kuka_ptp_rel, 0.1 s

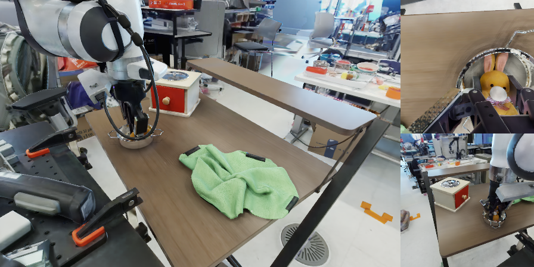R joints 6 34 5 -132 -16 167 33, 489 118 19, 0 0 -100, 14 99 0, 37. Camera 263 -374 355, 58 62 -53, 74 -67 4

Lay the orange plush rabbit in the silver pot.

PTP_REL {A1 -0.60, A2 -1.92, A3 0.76, A4 -0.70, A5 0.60, A6 -1.21, A7 -0.51}
GRIP(48.2)
